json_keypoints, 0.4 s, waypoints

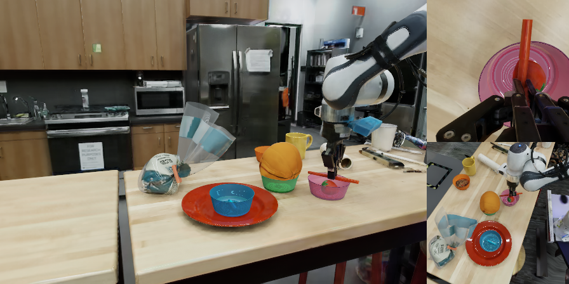R 392 -120 63, -1 -2 -100, -22 97 -2, 8. Camera -63 645 373, 79 -57 -24, -59 -81 -1
{"arm": {"points": [393.1, -117.6, 183.2, 395.1, -133.8, 63.5, 388.8, -106.4, 63.0]}}

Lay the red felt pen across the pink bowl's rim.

{"arm": {"points": [398.3, -123.5, 184.1, 400.8, -133.9, 64.1, 396.6, -114.2, 64.0]}}
